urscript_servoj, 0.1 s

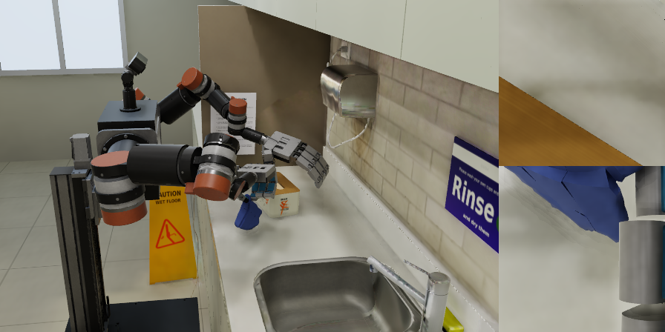R joints 6 63 133 110 110 41 153, 398 -154 116, -1 -2 -100, -85 -53 2, 0, tips -100 -77 127, -86 -91 120, -50 -87 90, -26 -103 88. L joints -40 109 -154 67 -50 -30 106, 578 34 117, 18 35 -92, 97 -21 11, 144, tips -104 36 147, -158 206 126, -126 220 127, -95 235 127. Camera 173 -1768 840, 13 93 -34, 99 -14 0
servoj([0.1041, 1.0967, 2.3152, 1.9190, 1.9180, 0.7095, 2.6690]) # right
rq_move(255) # right
set_thumb([-0.100, -0.077, 0.127]) # right
set_index([-0.086, -0.091, 0.120]) # right
set_middle([-0.050, -0.087, 0.090]) # right
set_ring([-0.026, -0.103, 0.088]) # right
servoj([-0.7000, 1.8990, -2.6803, 1.1624, -0.8666, -0.5270, 1.8449]) # left
rq_move(2) # left
set_thumb([-0.104, 0.036, 0.147]) # left
set_index([-0.158, 0.206, 0.126]) # left
set_middle([-0.126, 0.220, 0.127]) # left
set_ring([-0.095, 0.235, 0.127]) # left

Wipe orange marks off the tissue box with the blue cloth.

set_thumb([-0.100, -0.076, 0.127]) # right
set_index([-0.086, -0.091, 0.121]) # right
set_middle([-0.050, -0.086, 0.089]) # right
set_ring([-0.026, -0.103, 0.087]) # right
rq_move(1) # left
set_thumb([-0.104, 0.037, 0.147]) # left
set_index([-0.158, 0.207, 0.126]) # left
set_ring([-0.095, 0.236, 0.126]) # left
